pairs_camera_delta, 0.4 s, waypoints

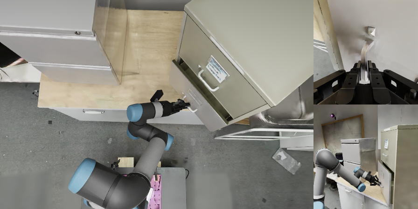R 143 6 1213, 86 -10 50, 39 -48 -79, 11. Camera 1414, 0 -20 -98

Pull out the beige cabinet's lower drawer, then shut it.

position x=+15 y=-11 z=+3 rotation rx=+0.0 ry=-0.2 rz=+0.0 grip=-11
